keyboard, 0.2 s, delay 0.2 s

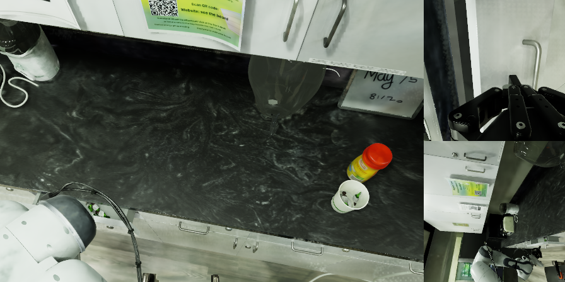R -463 1115 226, 12 63 77, -14 78 -61, 0. Camera 1026, 1 90 44, 100 -1 0

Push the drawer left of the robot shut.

> d2 r1 w7 x1
